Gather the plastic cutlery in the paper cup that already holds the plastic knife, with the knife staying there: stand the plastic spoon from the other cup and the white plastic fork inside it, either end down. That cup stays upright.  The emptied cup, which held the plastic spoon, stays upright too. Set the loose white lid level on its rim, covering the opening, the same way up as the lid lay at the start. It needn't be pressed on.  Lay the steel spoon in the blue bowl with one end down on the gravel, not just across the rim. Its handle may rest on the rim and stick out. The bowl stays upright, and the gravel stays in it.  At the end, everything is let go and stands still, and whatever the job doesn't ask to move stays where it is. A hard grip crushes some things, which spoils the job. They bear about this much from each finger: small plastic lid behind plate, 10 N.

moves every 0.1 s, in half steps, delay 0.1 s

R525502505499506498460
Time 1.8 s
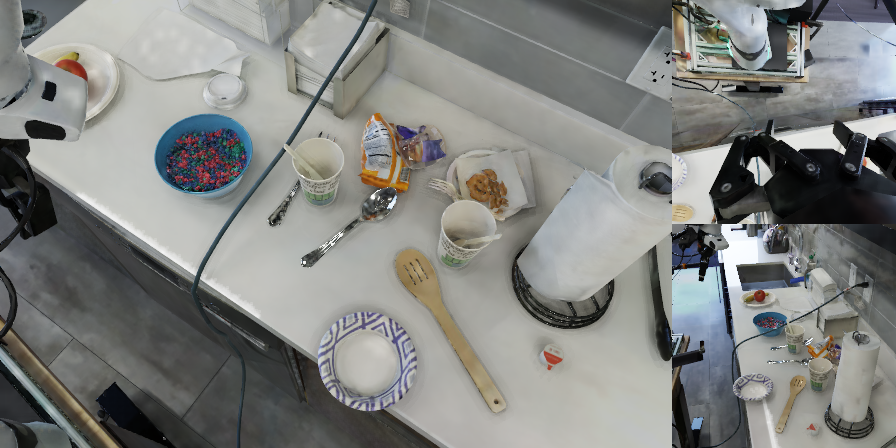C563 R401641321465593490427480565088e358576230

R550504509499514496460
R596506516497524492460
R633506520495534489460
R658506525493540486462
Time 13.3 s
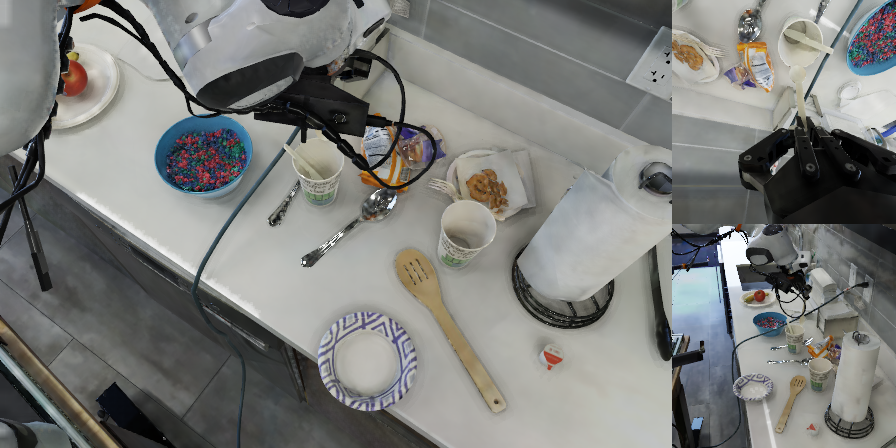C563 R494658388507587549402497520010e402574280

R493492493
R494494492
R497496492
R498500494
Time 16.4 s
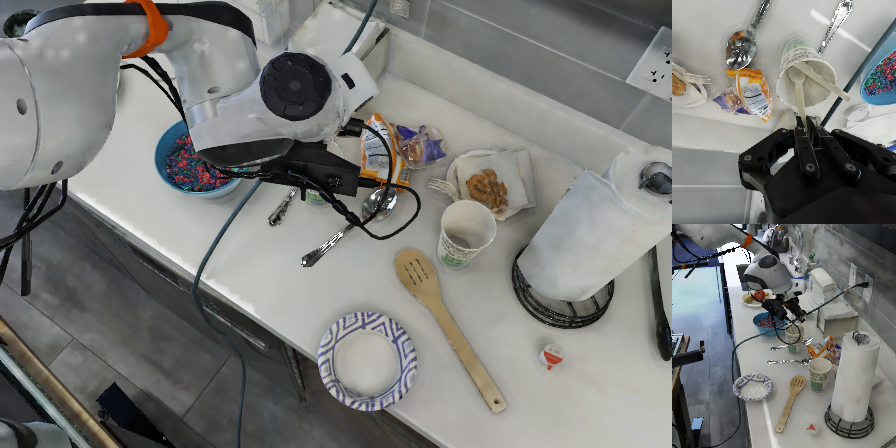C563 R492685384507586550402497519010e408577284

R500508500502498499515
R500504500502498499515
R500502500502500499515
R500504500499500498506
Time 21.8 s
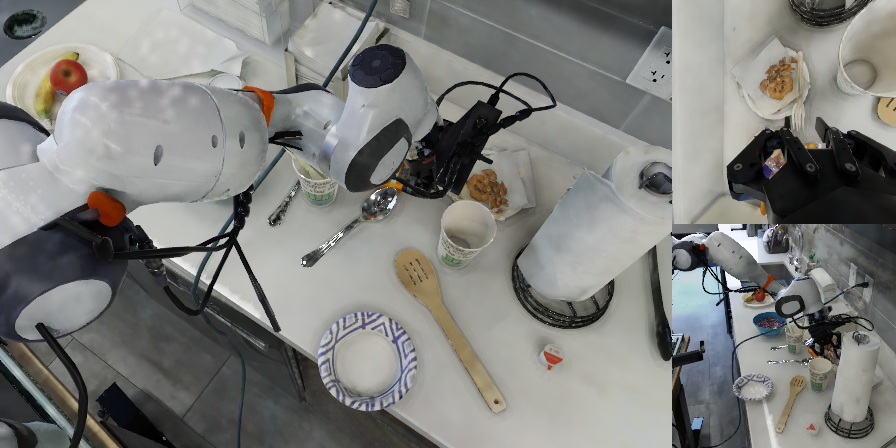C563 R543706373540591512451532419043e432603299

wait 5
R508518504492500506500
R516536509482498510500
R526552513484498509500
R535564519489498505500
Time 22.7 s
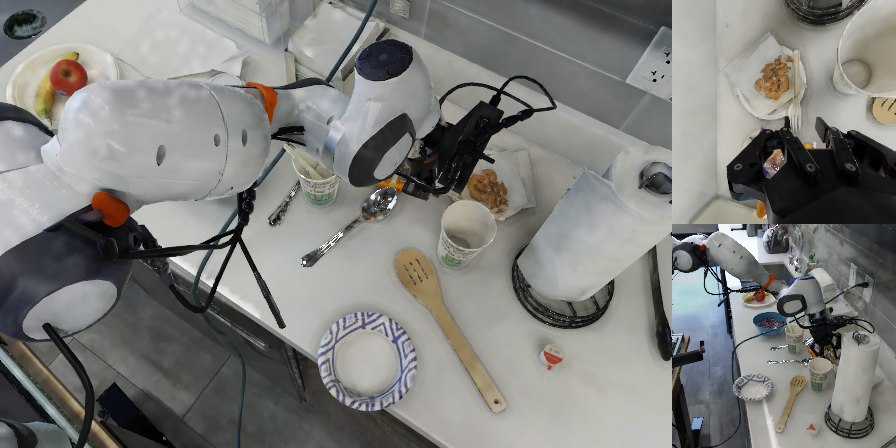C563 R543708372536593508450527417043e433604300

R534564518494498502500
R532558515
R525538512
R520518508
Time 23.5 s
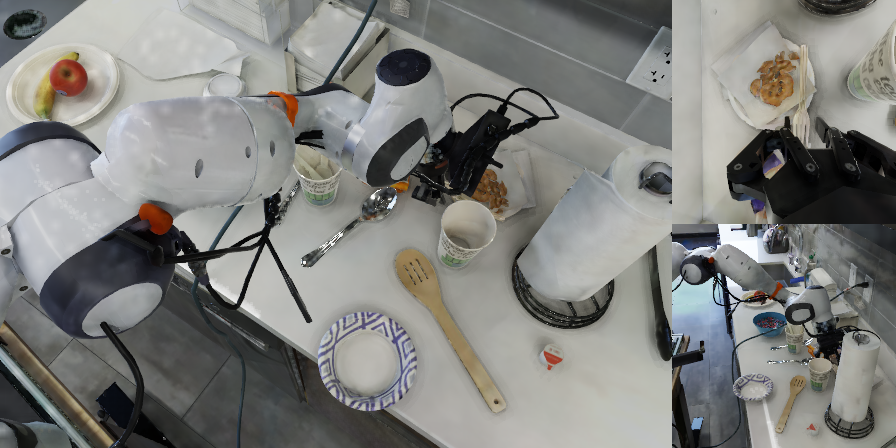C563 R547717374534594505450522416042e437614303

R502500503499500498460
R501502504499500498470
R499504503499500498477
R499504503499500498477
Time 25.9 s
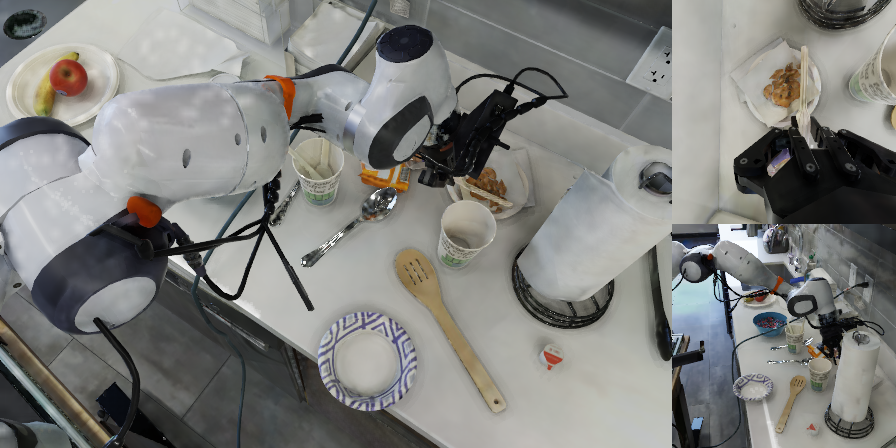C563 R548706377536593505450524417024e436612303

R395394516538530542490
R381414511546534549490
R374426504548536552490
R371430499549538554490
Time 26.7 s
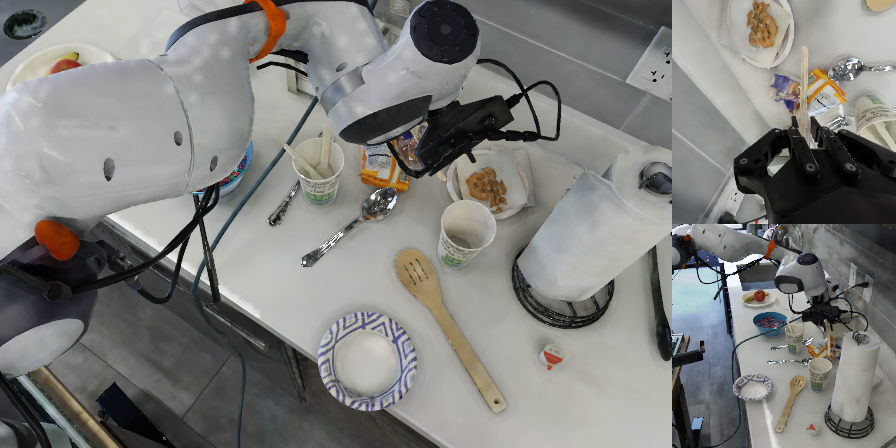C563 R526681386504590543414525455024e429594289

R385422470547538550490
R389424465547538548490
R394426459546536546490
R396428455545534544490
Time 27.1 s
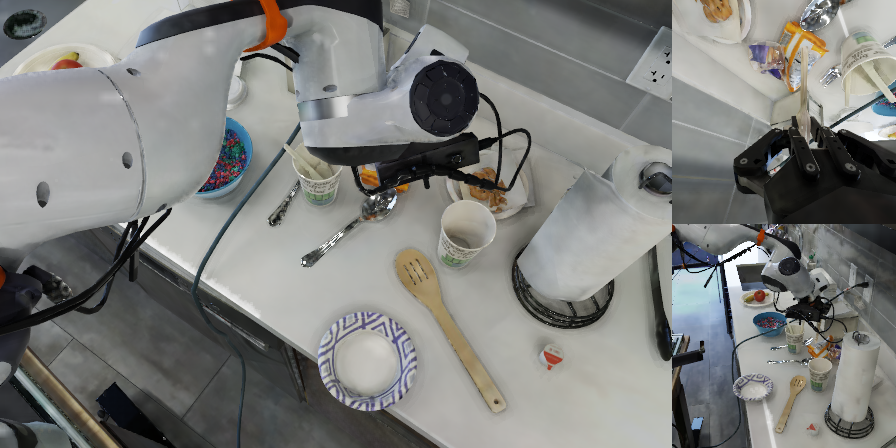C563 R515669386494575566402509480024e423585281

R400428450545534544490
R402430449546536542490
R418468455533526531490
R431510460520516518490
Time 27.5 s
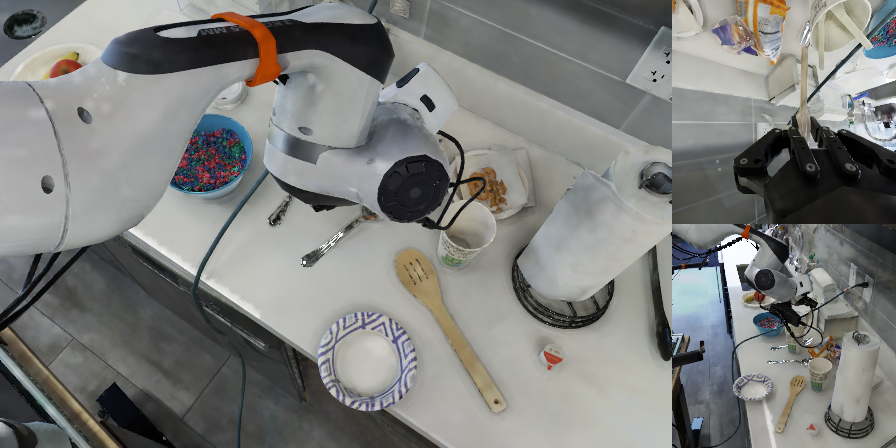C563 R506659383493554584401487499024e415578275

R448524470508508509490
R459520479504502502490
R470506484
R475496485
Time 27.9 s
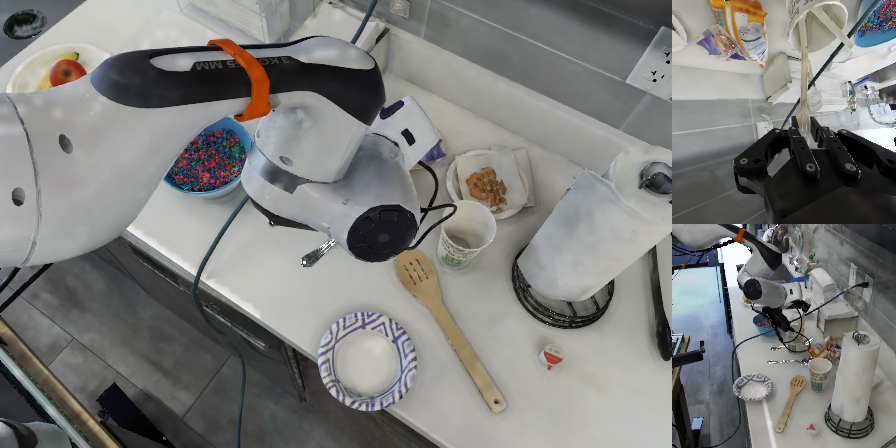C563 R501661380494549587402480504024e412576273

R477494487
R478494486
R478496486
R482496488
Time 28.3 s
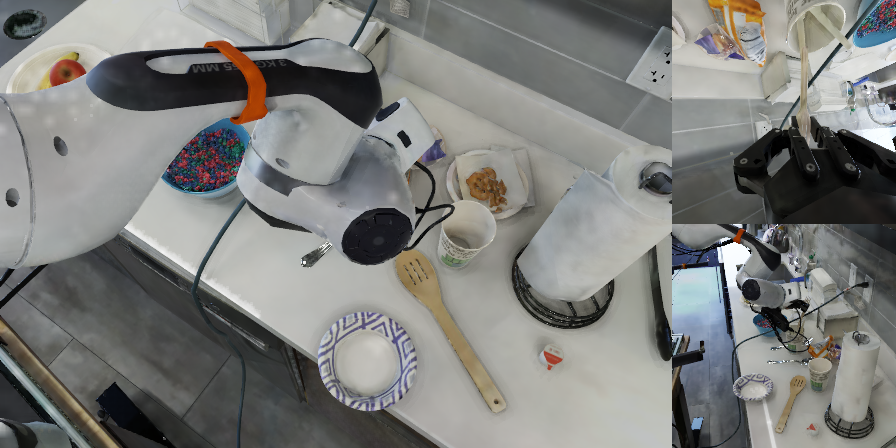C563 R500661380494548587402481504024e411576273

R488498494
R495498496
hold
hold
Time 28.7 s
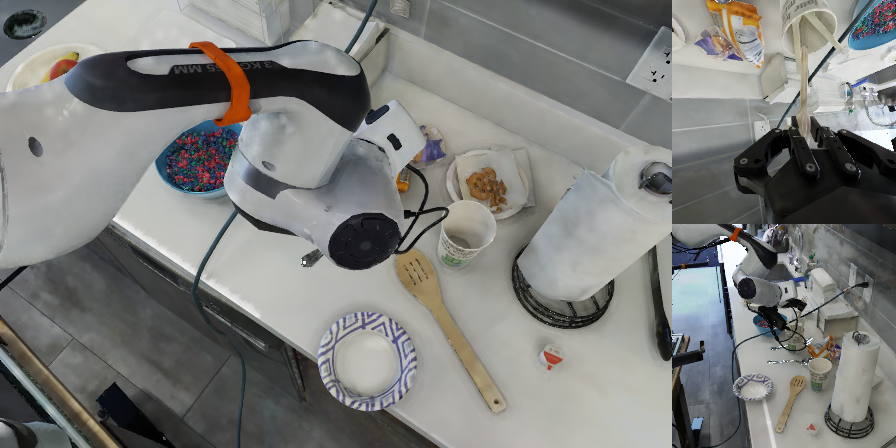C563 R498661378494549587402482504024e408574272

R504502502
R504502502
R503502505
R503502505
R505502504
R505502504
R505502504
R505502504
R505502504
R505500504
R505498504
R504498502
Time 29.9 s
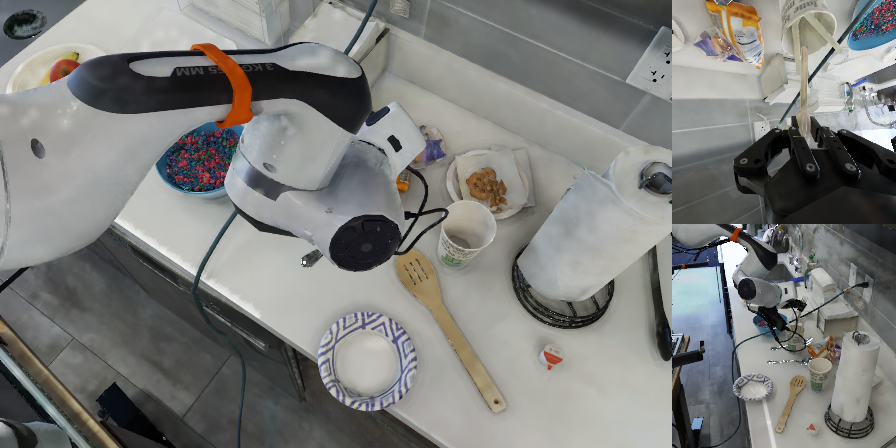C563 R498661378494549587402482504024e408574272

hold
hold
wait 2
R496522498
R495542496
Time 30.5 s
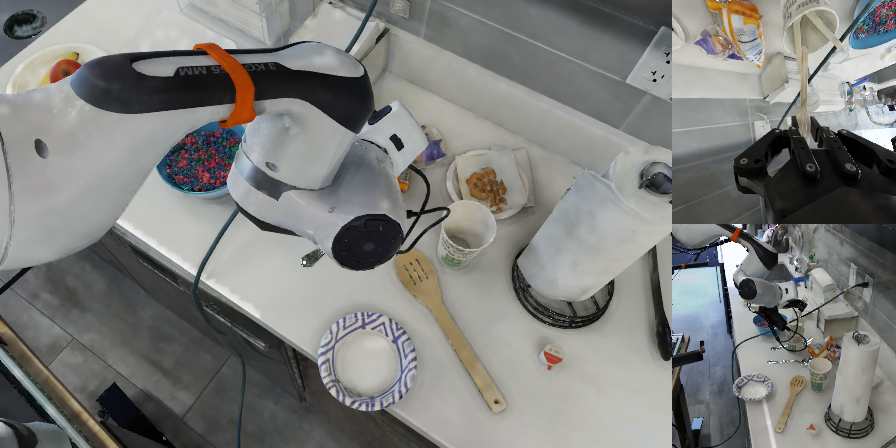C563 R498661378494548587402482503024e409575272

R491568494503500501490
R488586489
R485596486
R489598484
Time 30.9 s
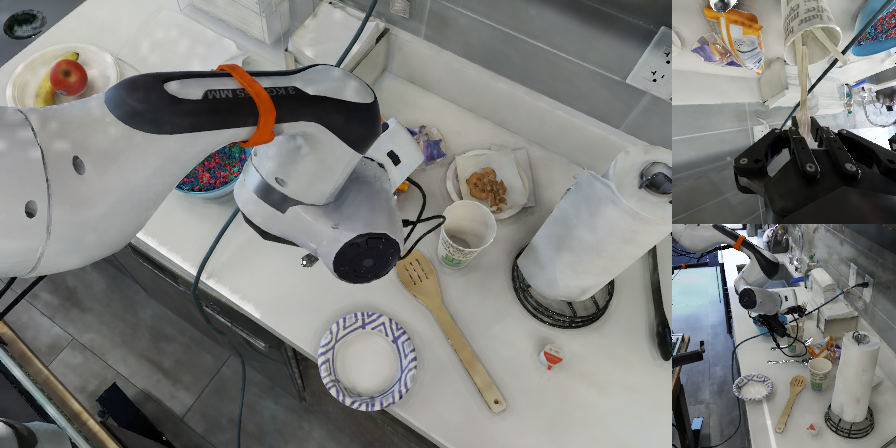C563 R497669378493546588402481502024e413577273

R491584484
R493572486496504498490
R494560487496506498490
R494552487495506496490
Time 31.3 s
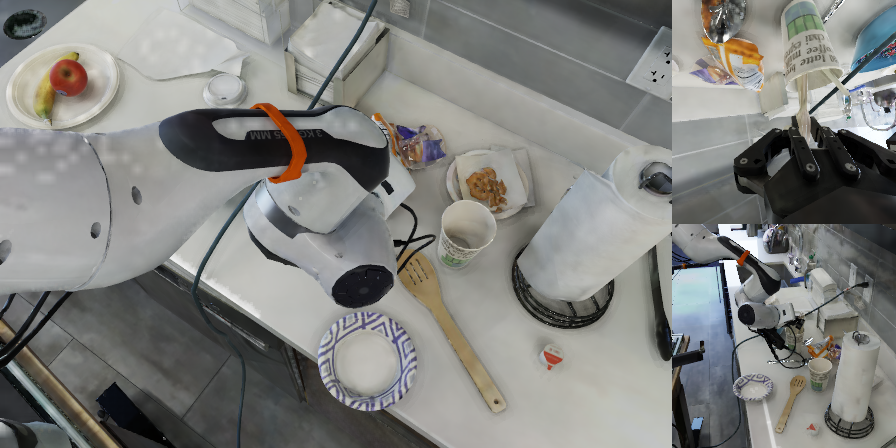C563 R496680377492545589402481501024e419580274

R494548487493504497490
R494548487493504497490
R495536489493504497490
R496526491493504497490
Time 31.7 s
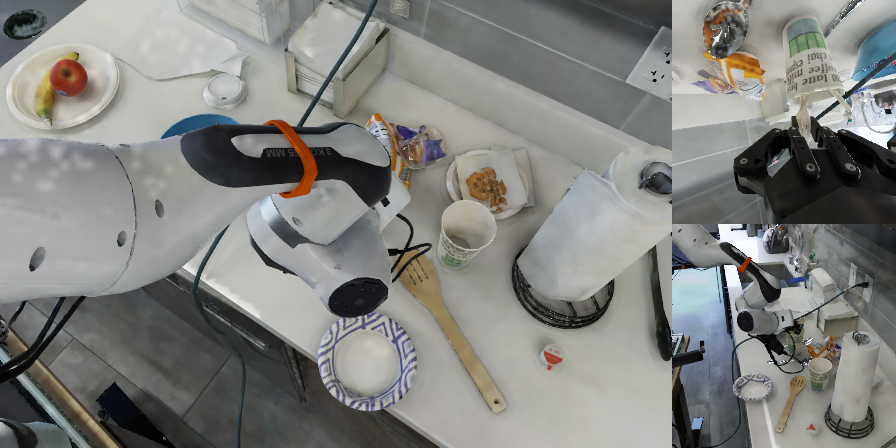C563 R495686376492544589402481501024e421581274

R496518491493504497516
R497512492493504497516
R497510492493504497516
R497512492493504497509
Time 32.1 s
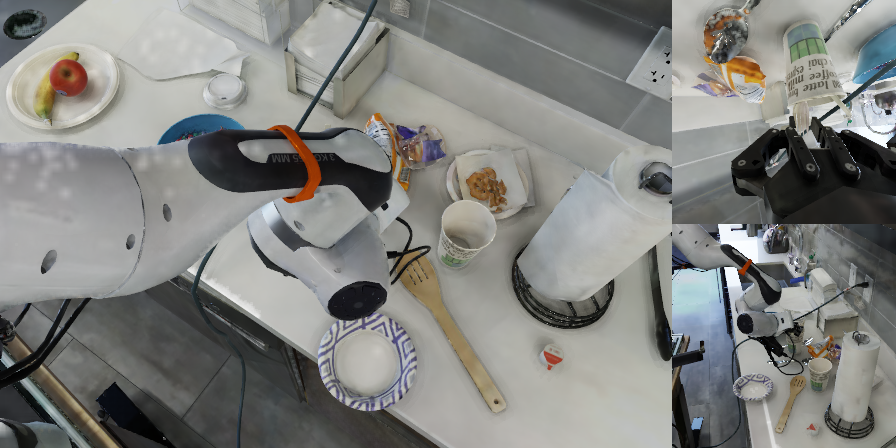C563 R495687376493544589402481501034e422582274

R494510492494504499500
R494504492
R495500493
R498494494
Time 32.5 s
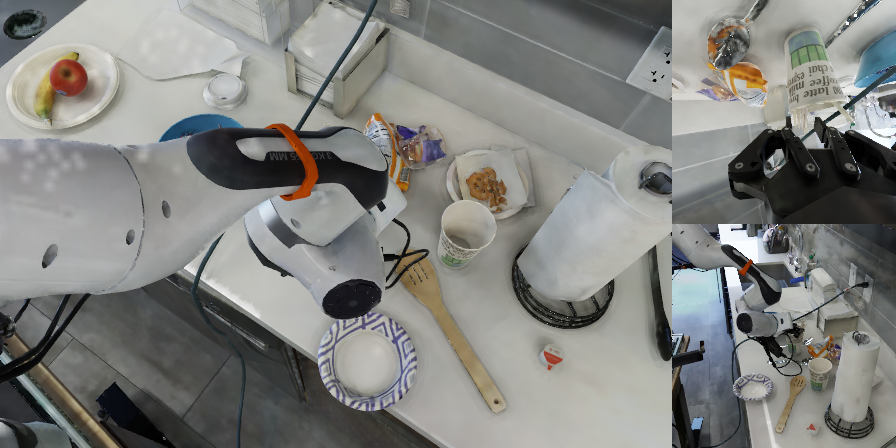C563 R495690376494547588402481503039e422582275

R497492495
R498494497
R497496499
hold
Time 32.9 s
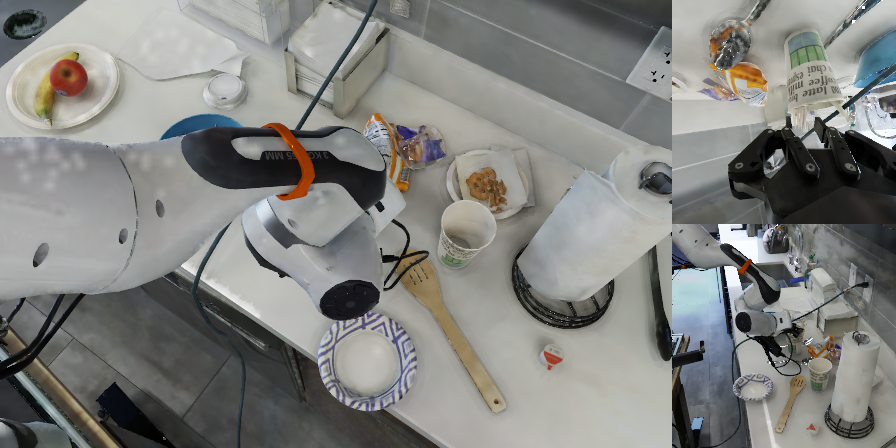C563 R495689375495547588402482504039e421581275

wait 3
R502476499
R502452496
R507430485492500510486
R510416476485498520486
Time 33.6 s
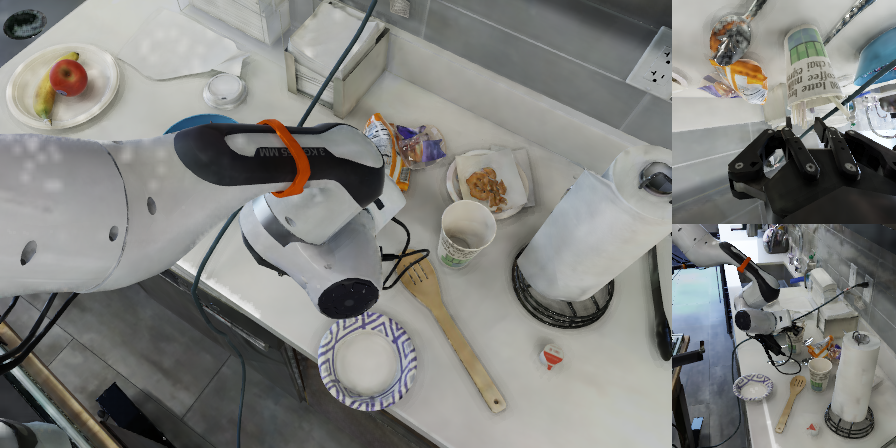C563 R496686375496547588402482505038e419580274

R518448466472496536489
R528484464461498549500
R536524461451502553500
R540550463448506555500
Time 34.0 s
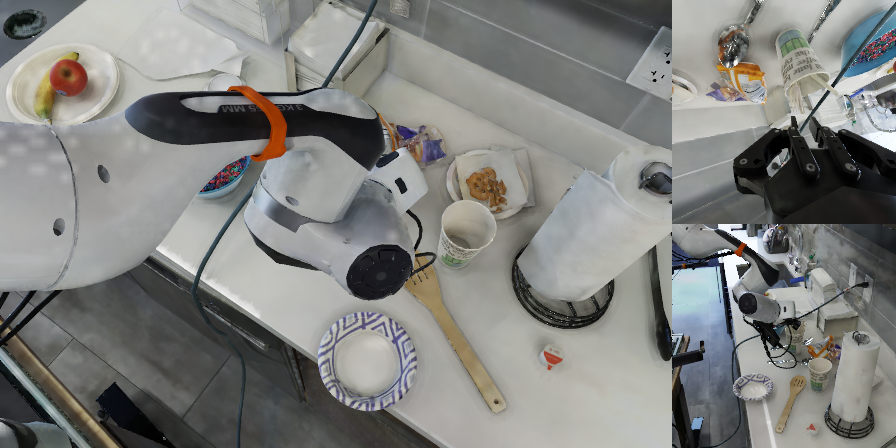C563 R498678369488559580406468509025e415578273

R541566467443512551500
R543576471438516547500
R541576472435520540500
R541572472433524534500
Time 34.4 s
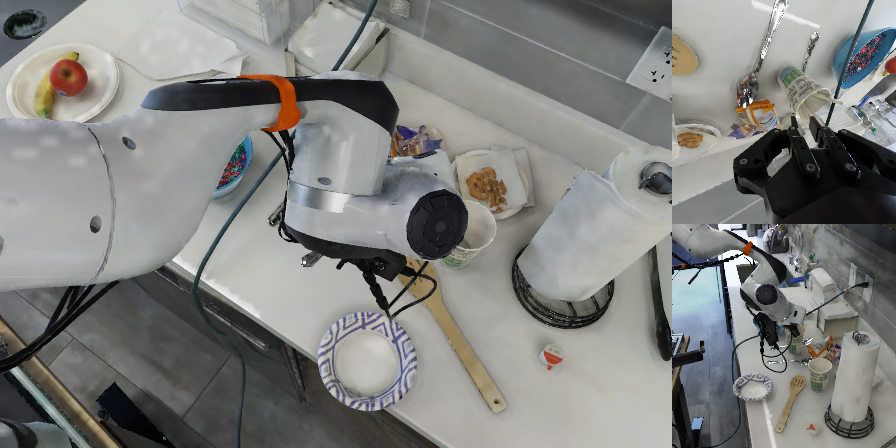C563 R502685362478576561416453528025e420581276

R541568472430528526500
R542566469430532522500
R533580475435530515500
R524596479440528512500
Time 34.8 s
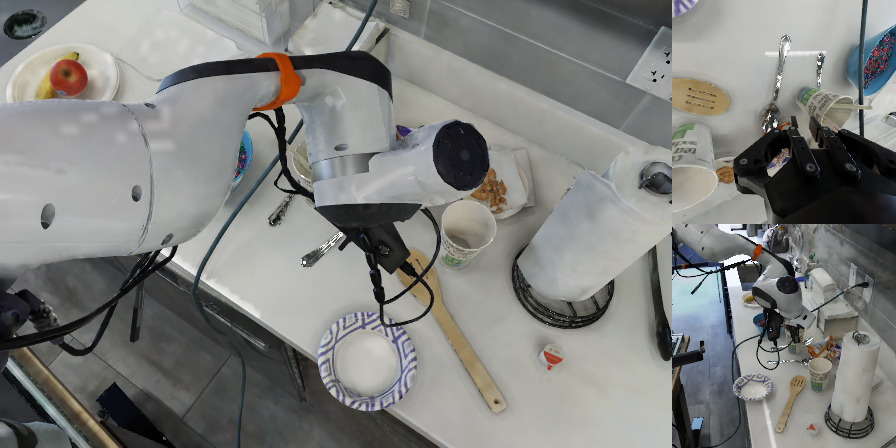C563 R506693358476590536428458555025e425586282

R514600488456520511500
R507596495472512509500
R509570496483506507500
R516544491491504504500
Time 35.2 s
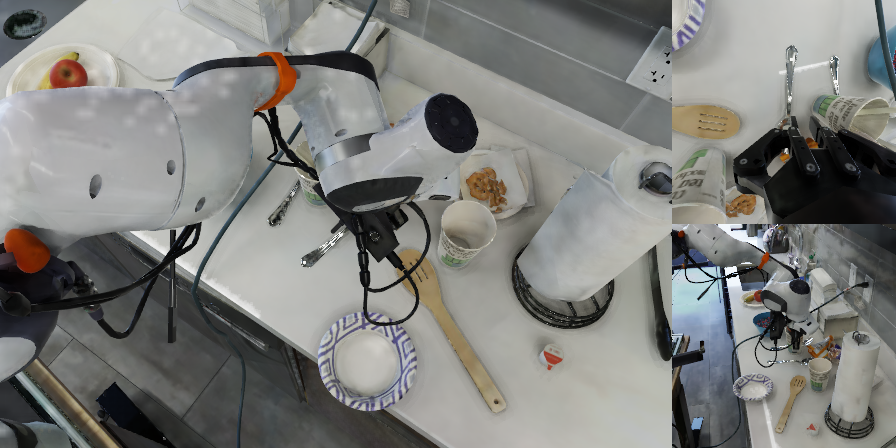C563 R505705357475594521435467569025e428591288

R520526491491502501500
R520516494493502500500
R518516495493502500500
R515518494494500502500
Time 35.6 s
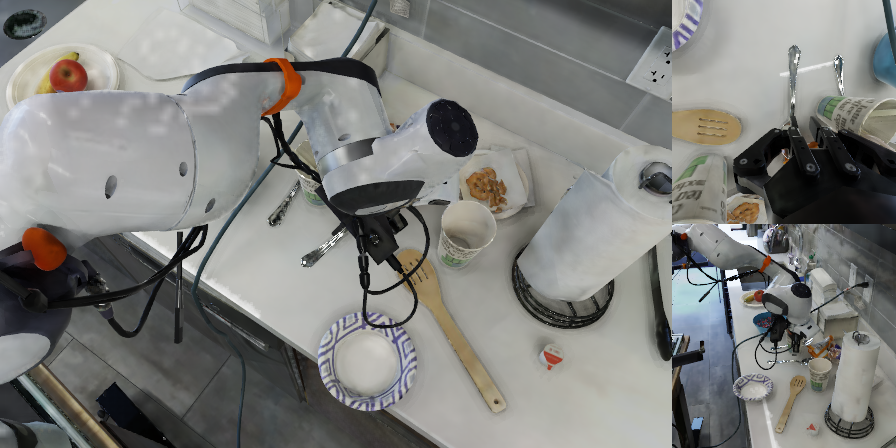C563 R506707357474595520436468570025e429592289

R511518495
R508516497
R503508498
hold
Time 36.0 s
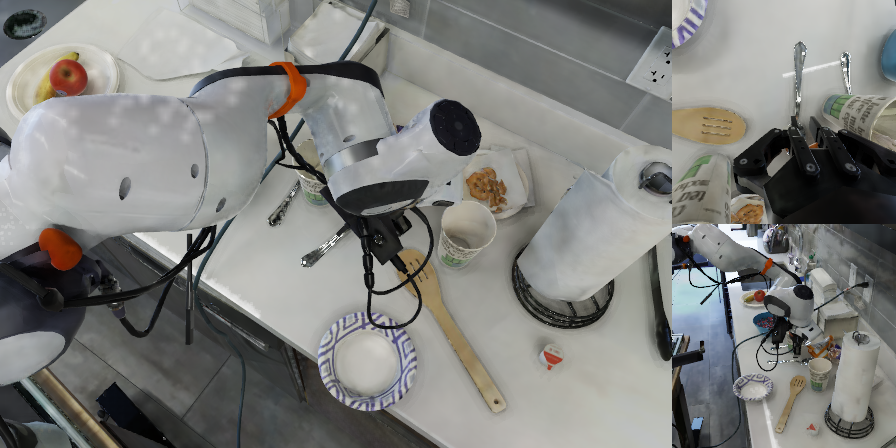C563 R507709356475595518436469571025e430594289

R498494497
R498492497
R496494498
R496496498
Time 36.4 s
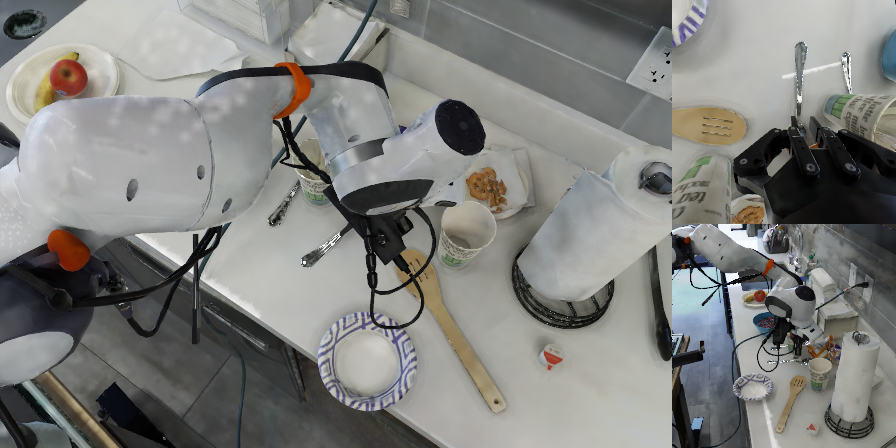C563 R508709356474595518436469571025e431595290

R494498499
R494498499
R494498499
R494498499
R494498499
R494498499
R494498499
R496498498
R496498498
R496498498
R496498498
hold
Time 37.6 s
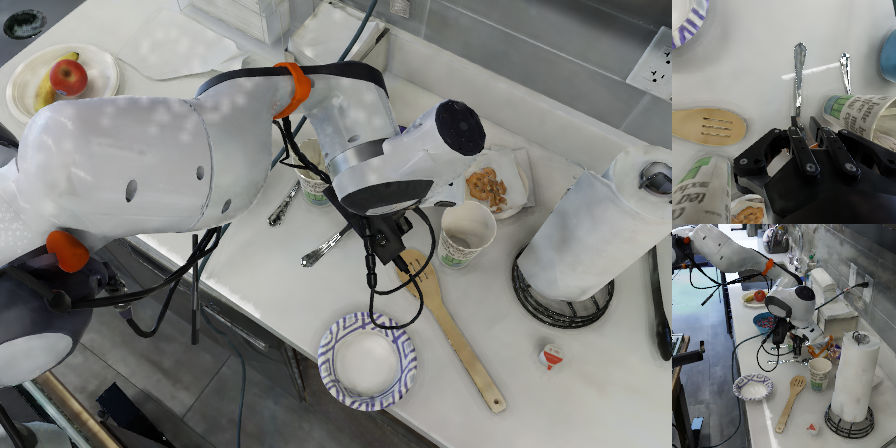C563 R507709356473595518436469571025e431595289

hold
hold
hold
R504502502
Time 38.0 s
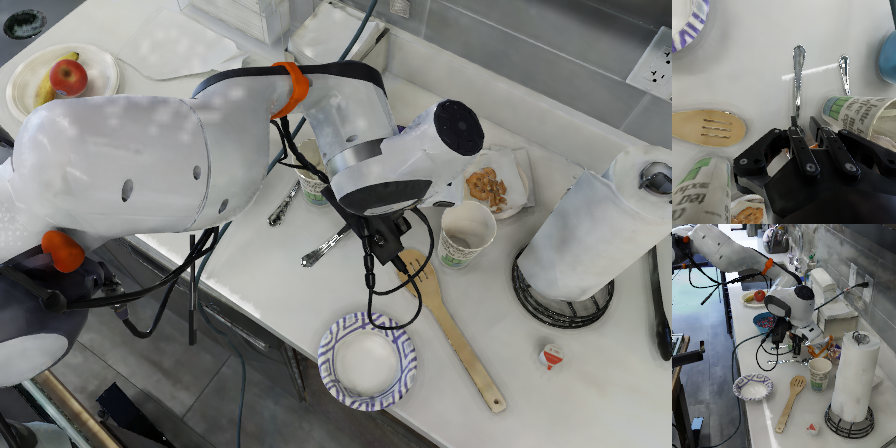C563 R507709356473595518436469571025e431594289

R504502502
R499518506
R497534509501502497500
R495548513
R494556516
R495556518
R498554518
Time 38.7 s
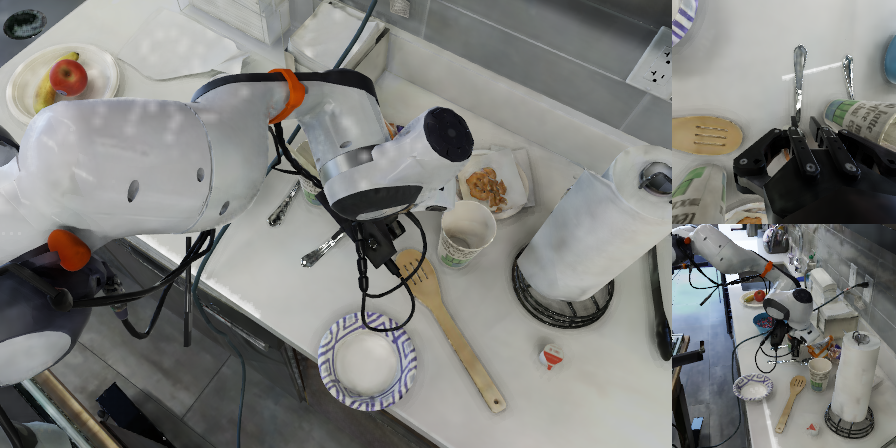C563 R505713356474595518436469571025e431595290

R501546516
R504538517
R506532515
R507528514
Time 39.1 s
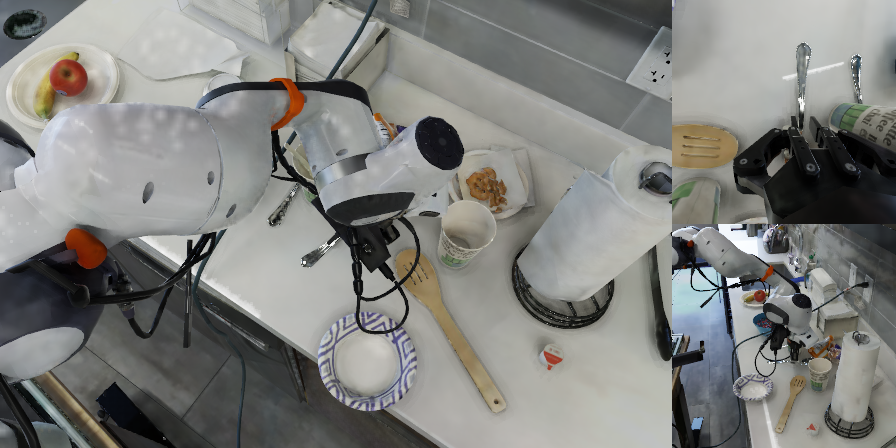C563 R503718357474595517436469571025e432596291

R507522514
R507520514
R509516513
R509516513
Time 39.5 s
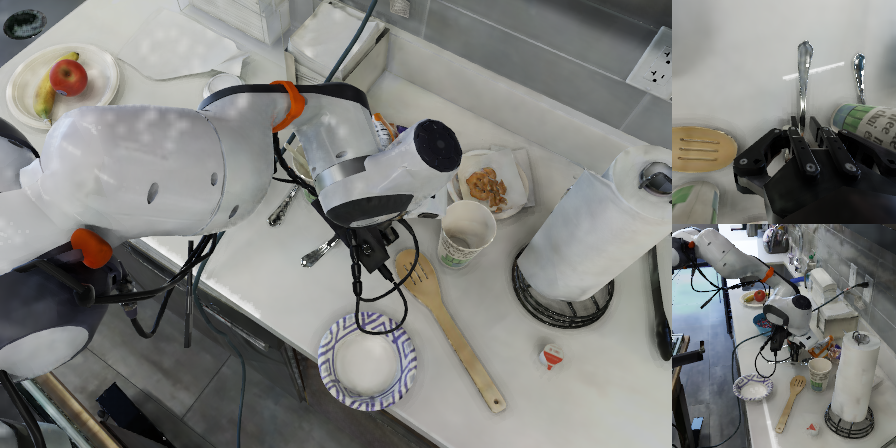C563 R503720357474595517436470571025e432597291

R509516513502502499475
R509516513502502499475
R508514512502502499478
R507510510500502500488
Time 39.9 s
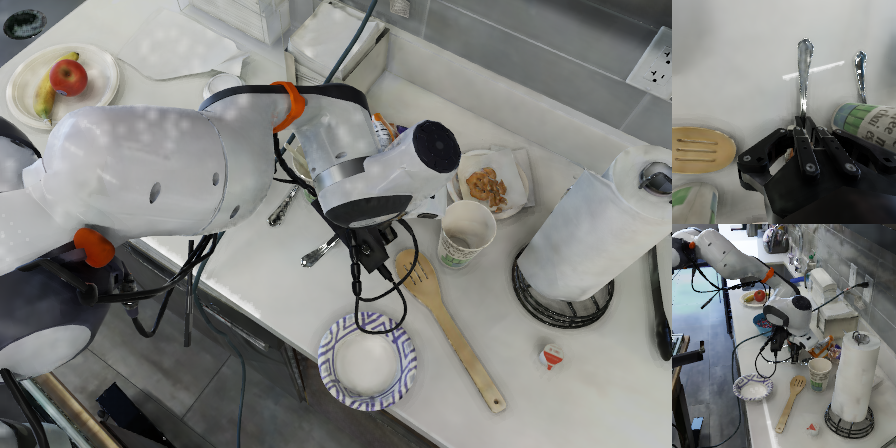C563 R503720358474595518437469571011e432597291

R509508506500500500491
R508508504500500500491
R506508501500500500491
R504508499
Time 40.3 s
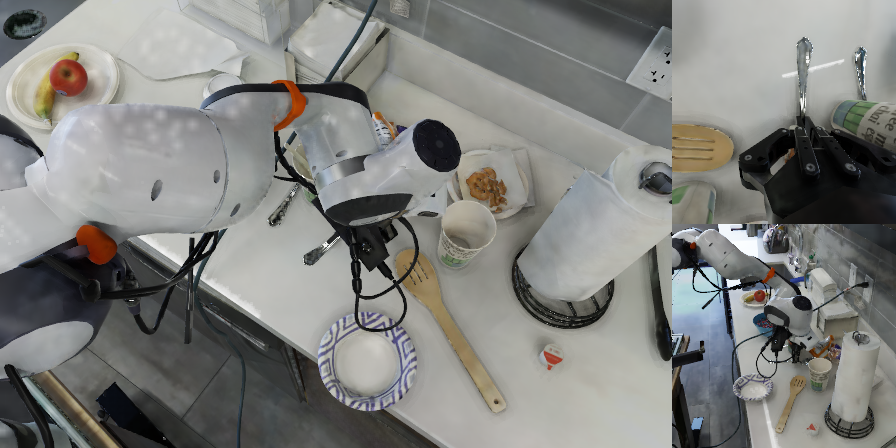C563 R504721359474595518437469571009e432598292

R503508498
R502508499
R501508497
R501508497
R501508497
R501508497
R499508496
R499508496
R499508496
R499508496
R499508496
R495484486
R490462478
R480422463
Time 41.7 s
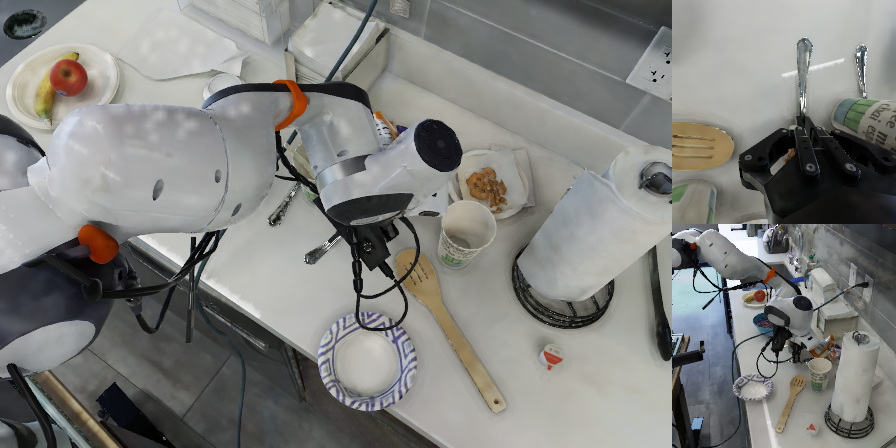C563 R505721359475595519437469571009e432597292

R467382452
R447342444
R430318441
R409314453496496505491
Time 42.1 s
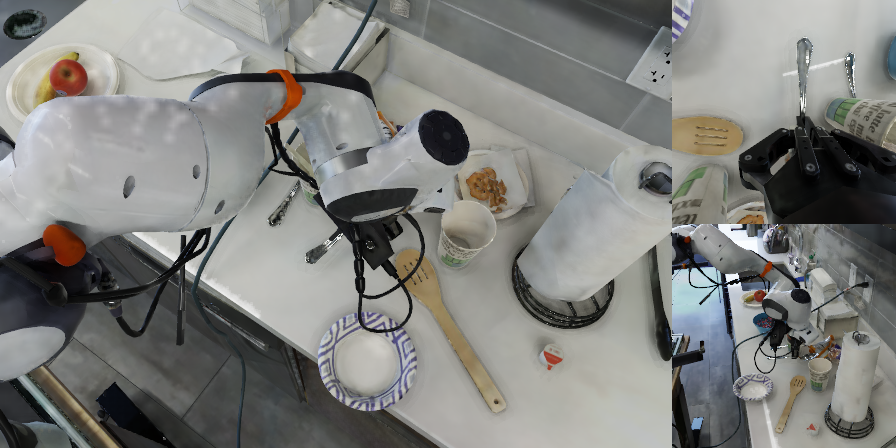C563 R505710356475595519437469571009e428593289

R396320465493494507491
R384334480490494510491
R381346489487494509491
R372362498486492507491
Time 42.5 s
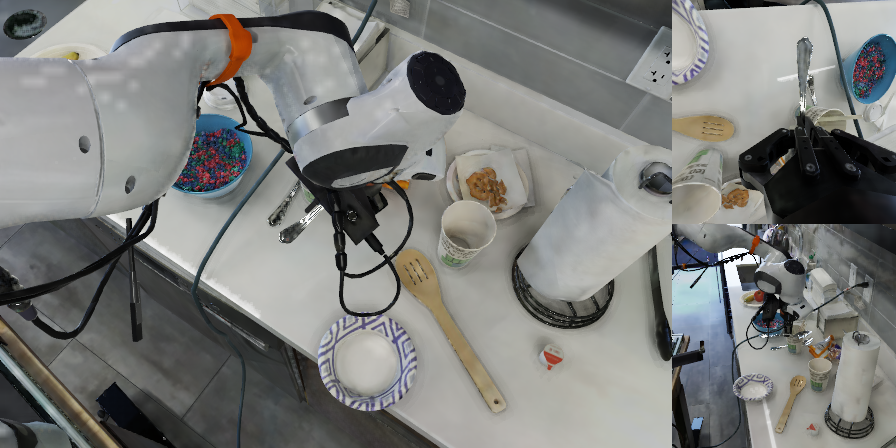C563 R494686355472594518436467569009e417582283

R367374501484492509491
R355406508483492507491
R347432513483492507491
R344482517483492507491
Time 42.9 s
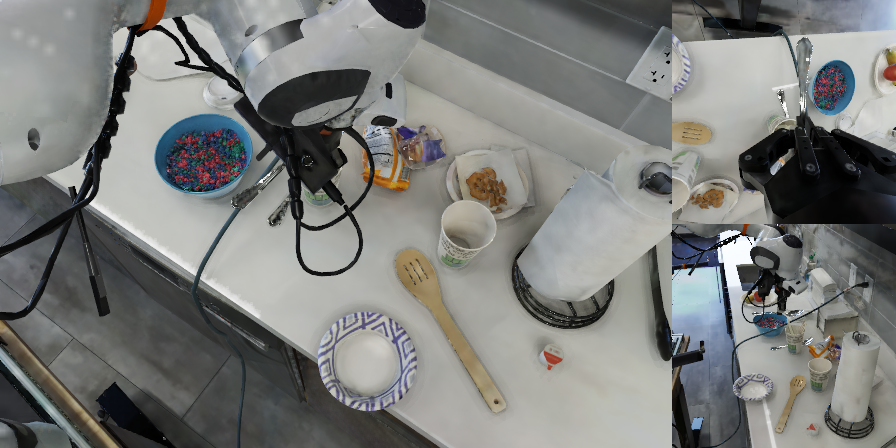C563 R478670361466593513433467567009e408577281

R346520516483492507491
R355554515483494507491
R365572515485496503491
R377582519488498501491
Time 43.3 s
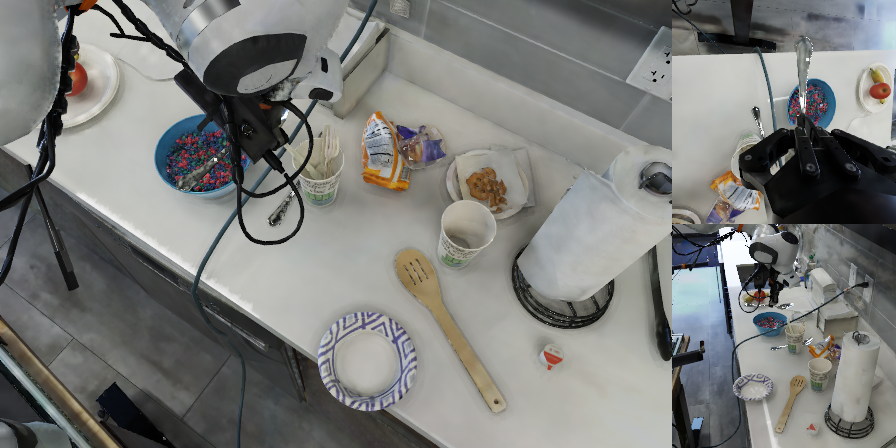C563 R456674368461592505431467565009e403575283

R382586523489498502491
R391588524491498501491
R394588526492498503491
R414572520494500502491
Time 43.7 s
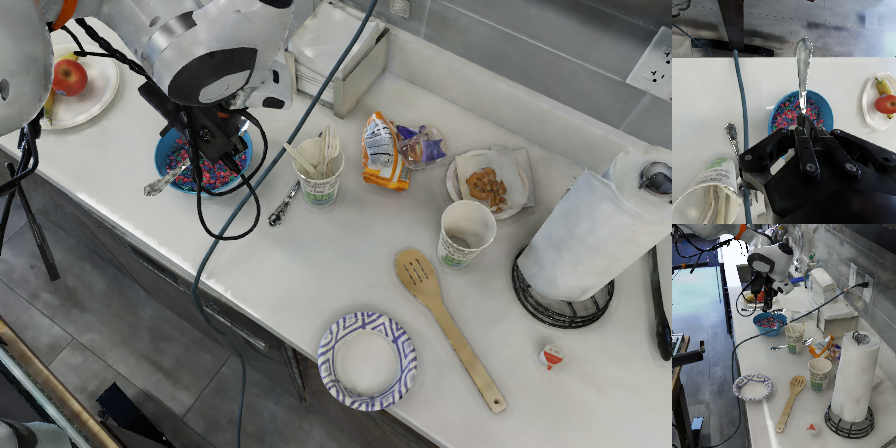C563 R439688374459591500429469563009e402576286

R431556516494502502491
R459526504
R479504495
R490488490
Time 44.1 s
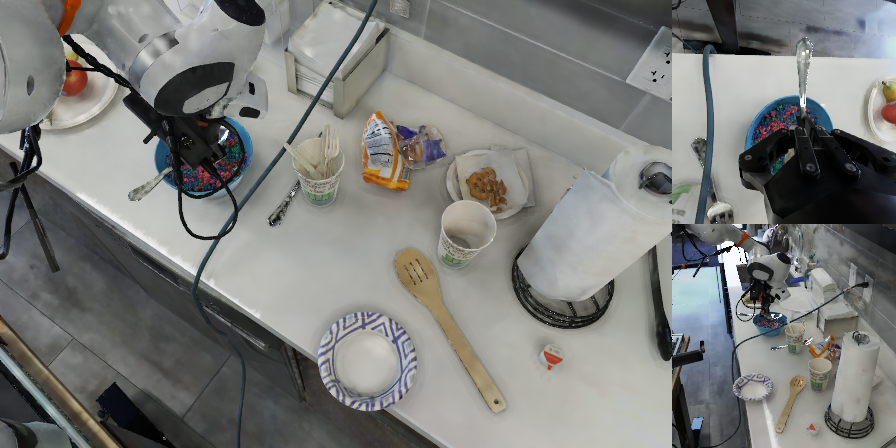C563 R430699378458591497429469563009e403578291

R495482489
R494482487
R494482487
R494482487
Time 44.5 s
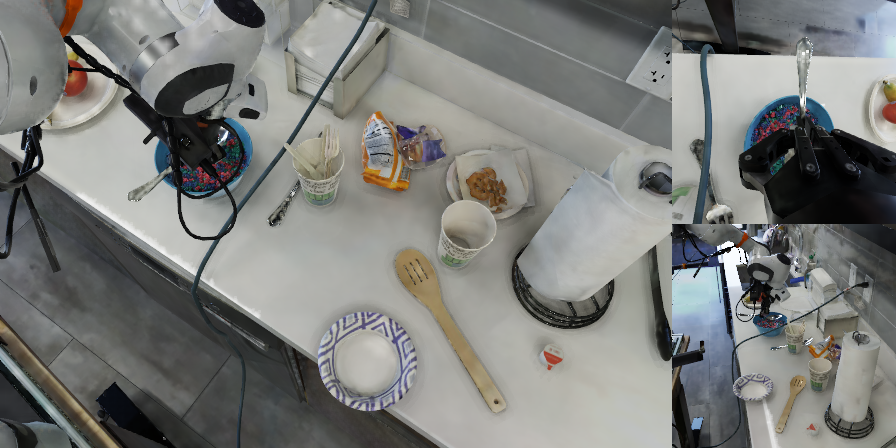C563 R429700379458591497429469564009e403579291

R494484487
R494488487
R495494489
R497498492
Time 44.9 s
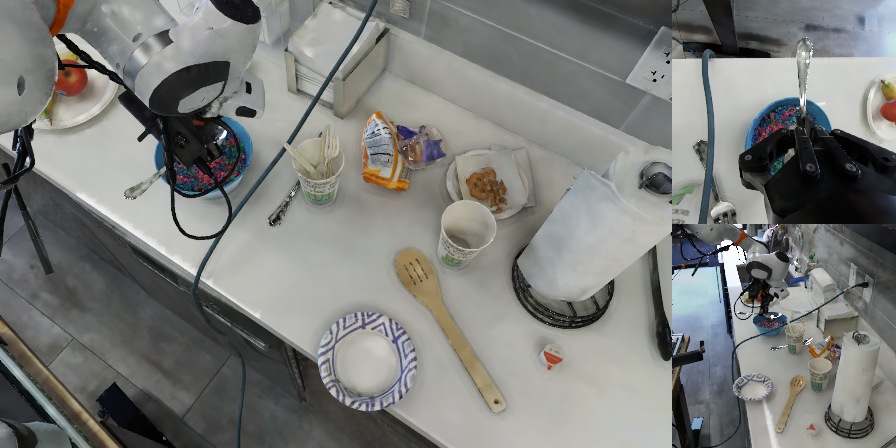C563 R429697378458591498430470565009e402577290

R498502497
hold
hold
R502502503
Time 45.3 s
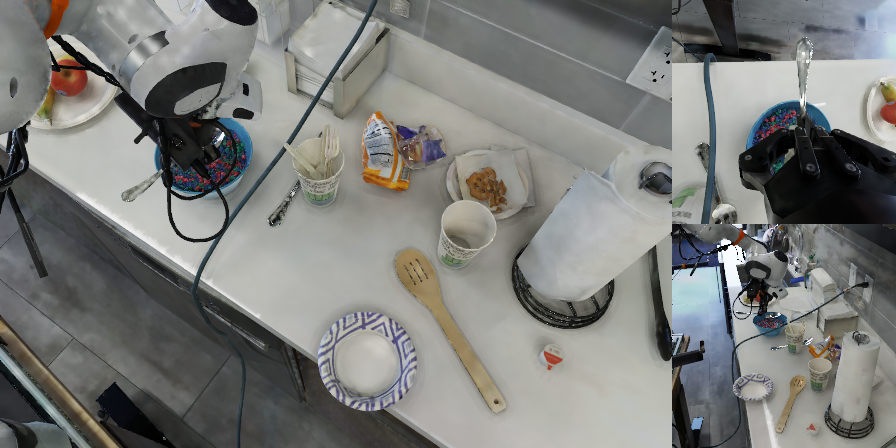C563 R428697377458591497430470565009e402577289

R502502503
R502502503
R502502503
R502502503
R502502503
R502502503
R502502503
R502502503
R502502503
R502502503
R502516503495498503491
R502532503490498507491
R501544504487498509491
R499550503486500512491
R499544503487500509491
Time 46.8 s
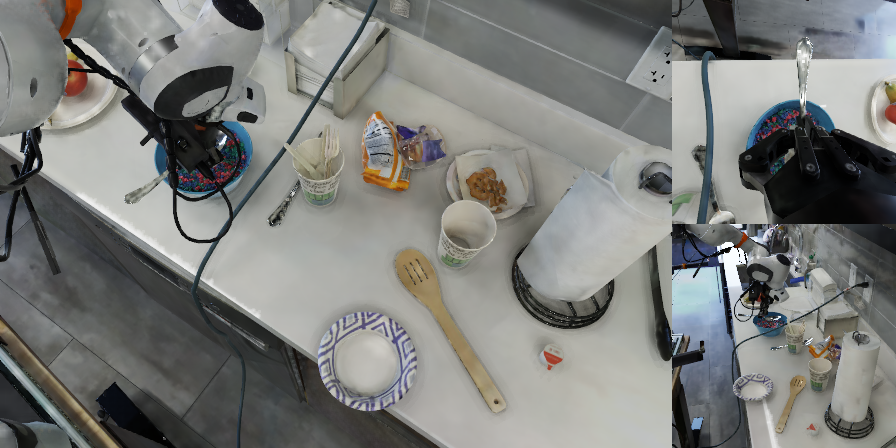C563 R429701377456590495430470565009e404579292

R500536500490500507491
R500520500493498505491
R501506497495498503491
R501496497496498501517
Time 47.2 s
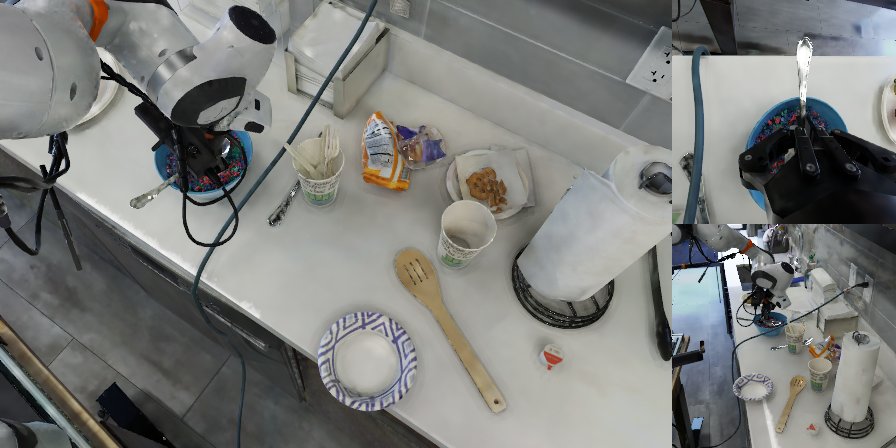C563 R428708378454588492432470566009e408583296

R499492496496498501517
R498492494496498501517
R497494492496500501508
R497496492
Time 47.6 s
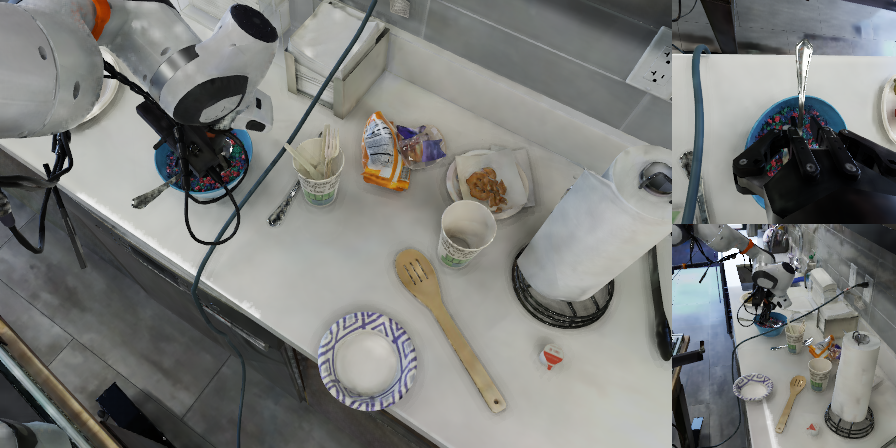C563 R429707378453588492431470566026e408583296

R498498494
R499498496
hold
hold
